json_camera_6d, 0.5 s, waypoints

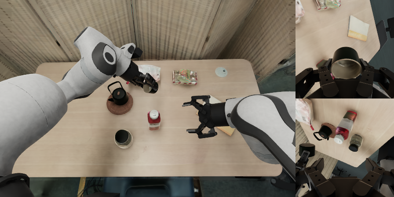R 144 71 621, -69 16 70, 16 99 -7, 85. L 8 -50 716, 65 44 62, 67 7 -74, 53. Camera 901, -3 -42 -91
{"right": {"position": [0.144, 0.071, 0.621], "rotation": [0.703, -0.062, 0.709, 0.156, 0.985, -0.069], "gripper": 0.085}, "left": {"position": [0.008, -0.050, 0.716], "rotation": [0.372, -0.895, 0.248, 0.667, 0.072, -0.741], "gripper": 0.053}}

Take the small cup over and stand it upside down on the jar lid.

{"right": {"position": [0.094, 0.034, 0.647], "rotation": [0.364, -0.201, 0.909, 0.150, 0.976, 0.156], "gripper": 0.085}, "left": {"position": [-0.018, -0.017, 0.686], "rotation": [0.384, -0.920, -0.080, 0.323, 0.215, -0.922], "gripper": 0.013}}
